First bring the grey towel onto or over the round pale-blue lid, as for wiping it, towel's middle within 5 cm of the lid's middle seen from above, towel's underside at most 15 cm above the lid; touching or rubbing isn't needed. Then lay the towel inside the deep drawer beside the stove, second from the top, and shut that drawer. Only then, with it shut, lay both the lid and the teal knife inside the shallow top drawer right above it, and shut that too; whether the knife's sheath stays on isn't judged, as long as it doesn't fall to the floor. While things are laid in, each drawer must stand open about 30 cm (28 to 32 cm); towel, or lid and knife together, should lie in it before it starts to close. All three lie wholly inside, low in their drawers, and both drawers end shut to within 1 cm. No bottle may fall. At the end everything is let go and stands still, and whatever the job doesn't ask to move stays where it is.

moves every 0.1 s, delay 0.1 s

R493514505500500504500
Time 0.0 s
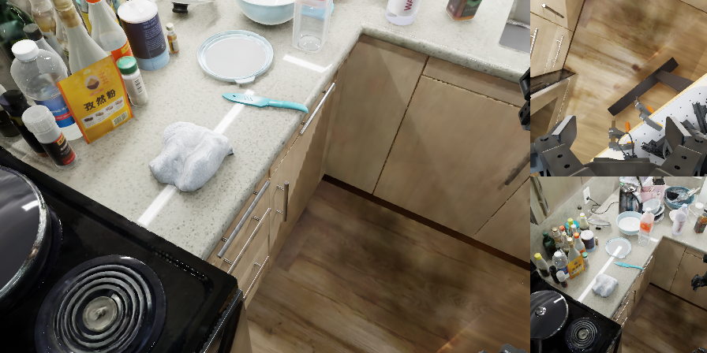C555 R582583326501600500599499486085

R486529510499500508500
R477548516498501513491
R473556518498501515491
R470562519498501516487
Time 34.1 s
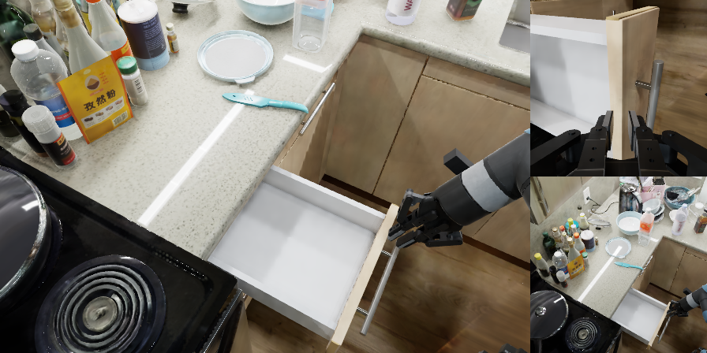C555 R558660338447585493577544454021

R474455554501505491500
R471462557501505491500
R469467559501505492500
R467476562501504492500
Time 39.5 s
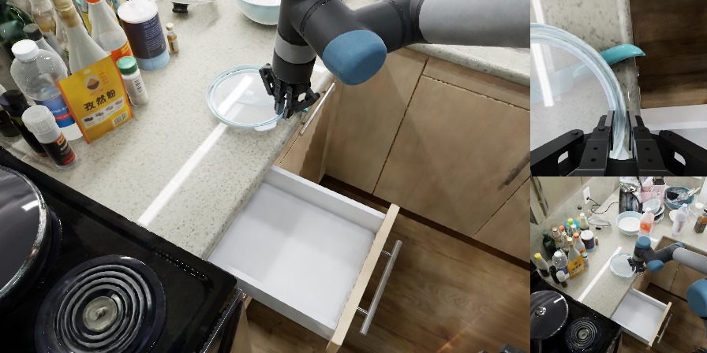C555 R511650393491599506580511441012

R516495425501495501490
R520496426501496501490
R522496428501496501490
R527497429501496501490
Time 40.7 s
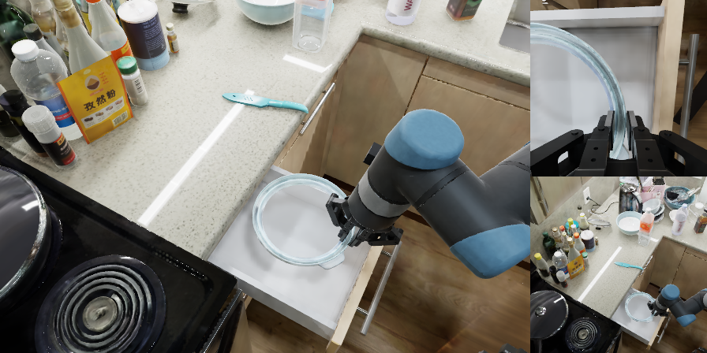C555 R537665332488599507586513451012

R489551506
R475541514
R465532520
R456523525
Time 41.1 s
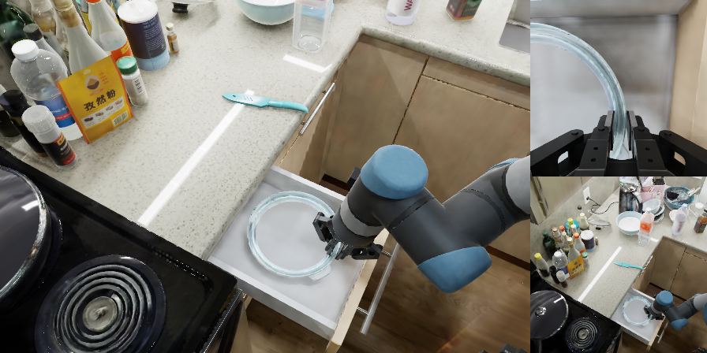C555 R530681336488599506586513451012

R457522525
R468519519
R479518512
R491510504
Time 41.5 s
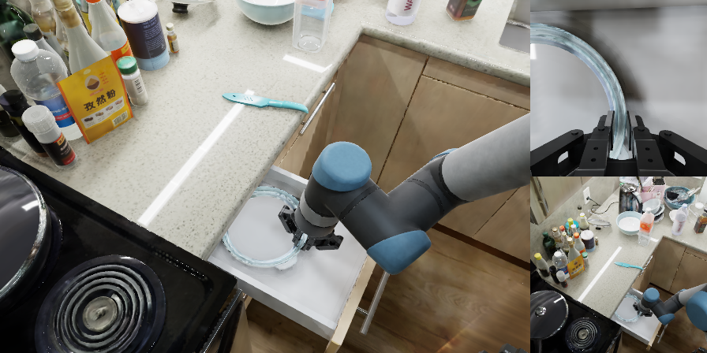C555 R518688342488599506586513451012

R495504502
hold
R499499501
hold
R499499501
hold
R499499501501500500520
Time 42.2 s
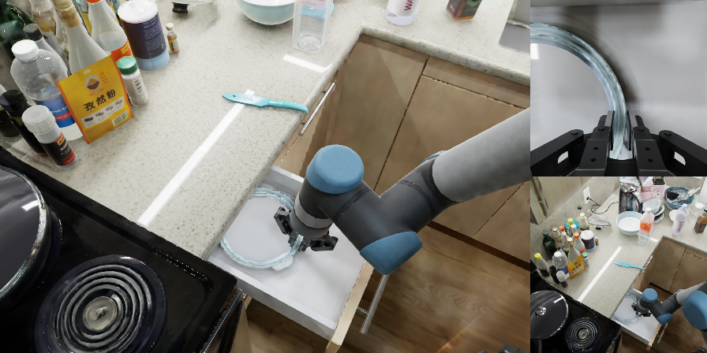C555 R517689343488599506586513451012

R499499501500500500520
R499482500500500500521
R500466500500500500511
R497444502500507500505
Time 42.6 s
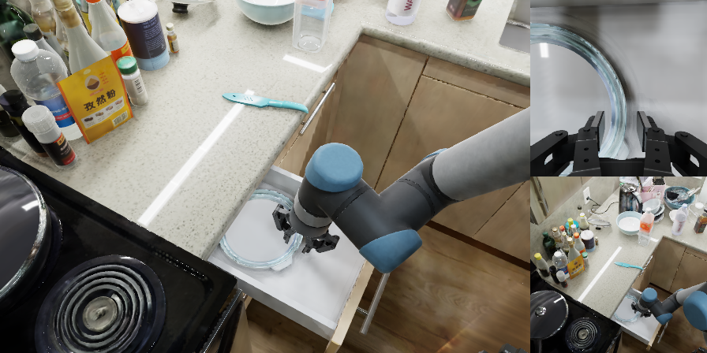C555 R516684343488599506586513451033

R495436504499514500500
R492428506498522500509
R491428507498525499505
R490432518497527499508
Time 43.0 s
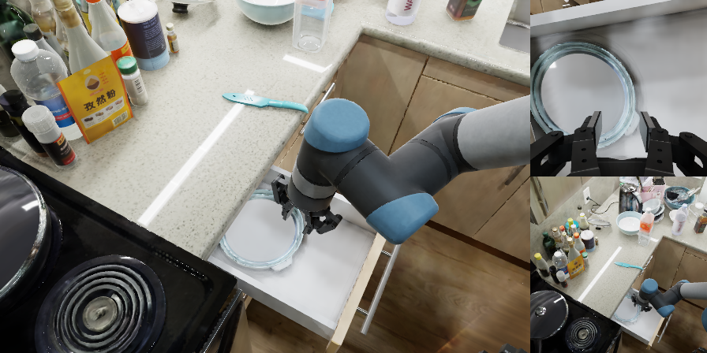C555 R514661344491599506573511433042

R491437529497527499500
R494454549497527499500
R497469560498527499500
R500486570498527499500
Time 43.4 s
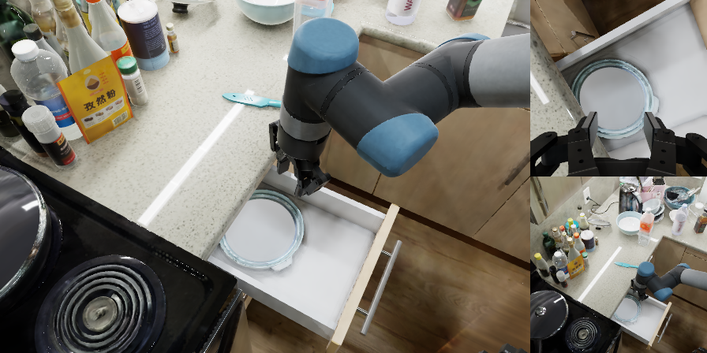C555 R511643359494600505547507412046

R502494571498527499500
R503499572497528498500
R504500572497528498500
R504501572497527499500
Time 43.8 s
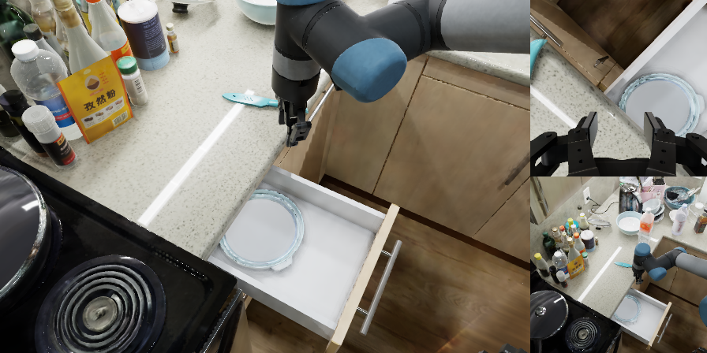C555 R511641384498600504515504401046

R504501572497527499500
R503501565497525499500
R503501559497523499500
R503502535498513499500
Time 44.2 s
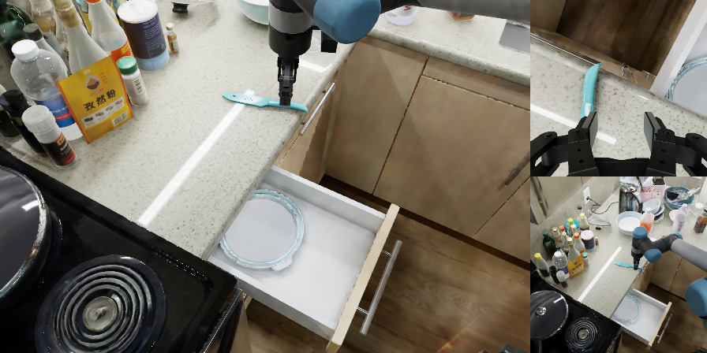C555 R511640407499600501484501401046

R503502516499506499500
R502503501
R501502501
R501502501
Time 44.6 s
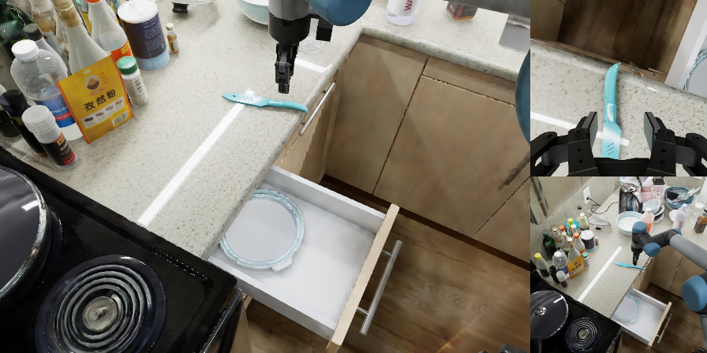C555 R511641411500600500479500402046

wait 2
R500518505500499500493
R499535510500499500493
R498546513500499500493
R497544511
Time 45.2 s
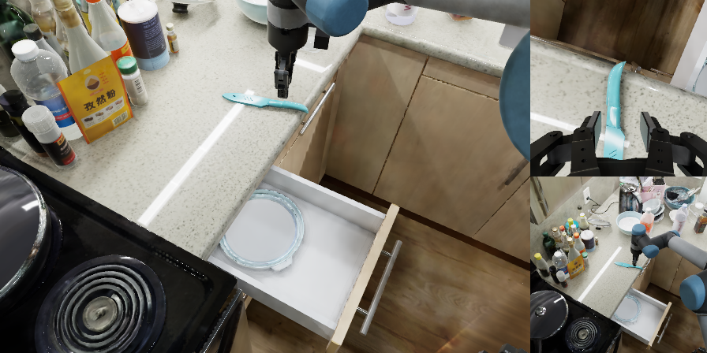C555 R511650414500600500480500402039

R498531507
R499521504
R500508502
R501504501
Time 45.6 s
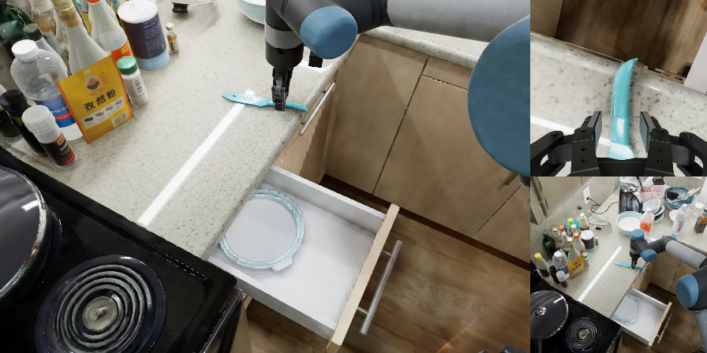C555 R510659416500600500480500402038

hold
hold
hold
R500500501500500500462
R500500500500500500462
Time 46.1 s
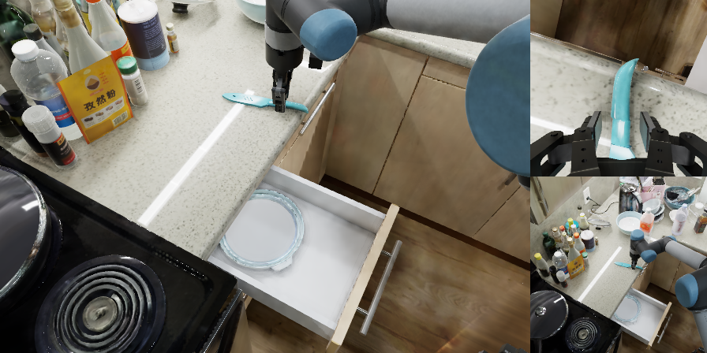C555 R510659416500600500480500402036

R500500500500500500464
R500500500500500500479
R500500500500500500481
R500500500500500500481
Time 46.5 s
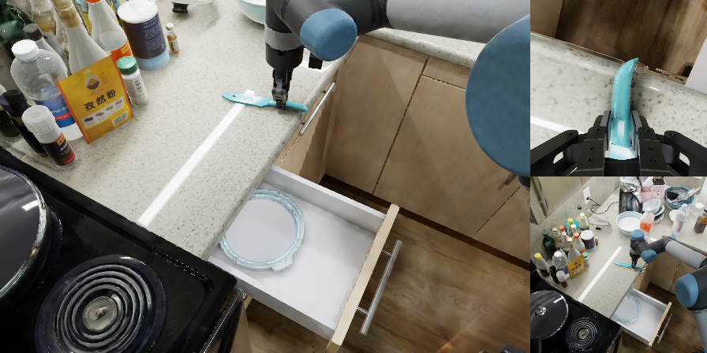C555 R510659416500600500480500402019

R505485496500500500481
R510470491
R515464470500491500490
R517470453500482501490
R517483437500474501490
